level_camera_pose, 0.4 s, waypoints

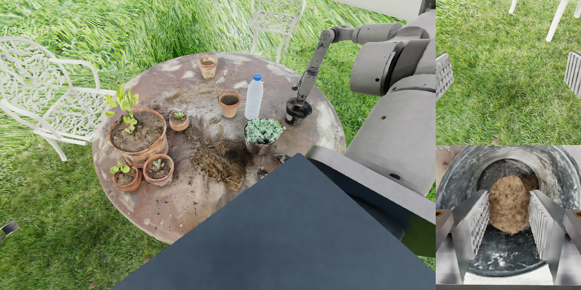R 381 686 708, 1 100 0, 33 -1 94, 31. L -720 736 161, -45 68 58, 80 1 60, 81. Base. Head -36 54. Camera 777, 1 82 57, 100 -1 0
R595672427501600500533499594031 L320684290455568558580501560081 B500500500 E500500

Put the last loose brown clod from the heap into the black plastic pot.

R595674427501600500533499594029 E500499
